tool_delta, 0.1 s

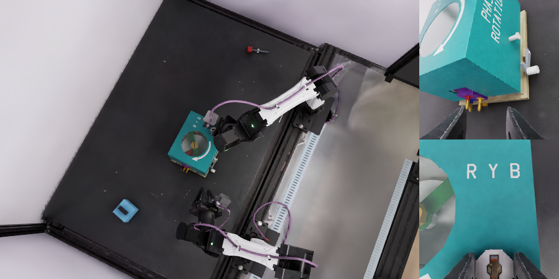R 24 1221 311, -53 80 27, 45 -1 89, 25. L -10 1237 85, -3 43 90, 73 62 -28, 27. Camera 1369, 0 98 22, 100 0 0

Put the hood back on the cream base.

R497499507500500500475 L500500500500500500499
